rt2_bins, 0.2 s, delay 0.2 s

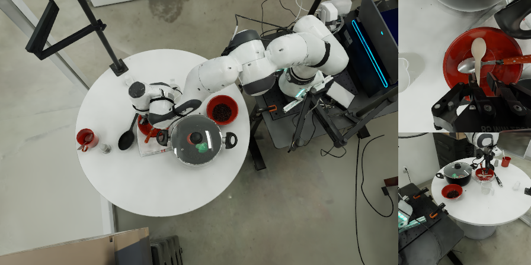R 713 -59 81, -1 1 -100, 77 64 0, 29. Camera 626 450 1430, -8 -26 -96, -95 31 0

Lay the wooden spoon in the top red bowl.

0 128 128 154 128 129 128 0
